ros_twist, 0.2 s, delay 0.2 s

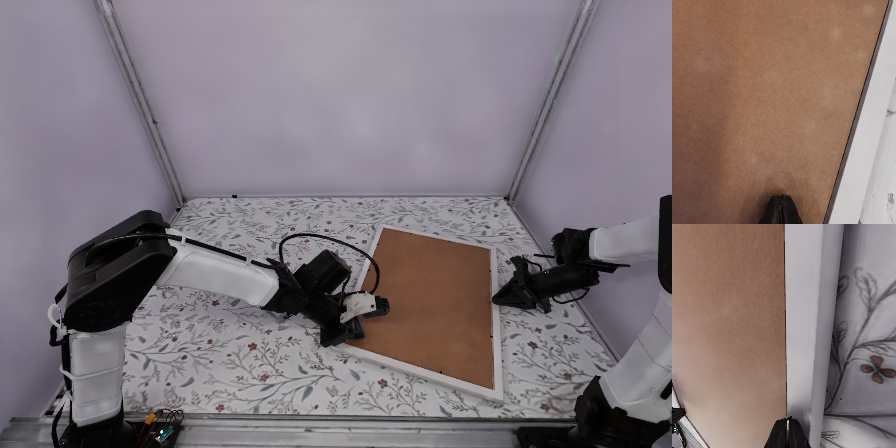R 298 -359 28, 21 63 -75, -23 -71 -66, 0. L 205 -28 27, 4 -62 -79, -100 -4 -1, 0. Camera -179 3 650, 77 2 -63, 2 -100 -2

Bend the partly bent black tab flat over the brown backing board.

right_twist: {linear: {x: 0.007, y: 0.018, z: 0.000}, angular: {x: 0.00, y: 0.00, z: 0.00}}
right_gripper: {position: 0.000}
left_twist: {linear: {x: 0.000, y: 0.000, z: 0.000}, angular: {x: 0.00, y: 0.00, z: 0.00}}
left_gripper: {position: 0.000}
